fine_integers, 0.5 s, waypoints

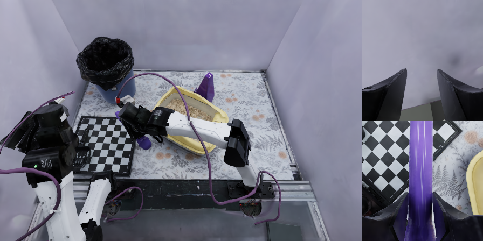R 200 198 193, 47 53 -71, 67 -73 -11, 34. L 44 473 396, 32 91 -28, 7 -31 -95, 45. Camera -193 19 887, 54 -2 -84, -1 -100 2
20031,19756,19261,-24503,-8885,-9437,3400,4417,47264,39573,-18598,1589,-3515,4483

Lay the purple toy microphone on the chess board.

15900,30478,9767,-23829,-9099,-9247,0,4403,47267,39573,-18598,1581,-3509,4584
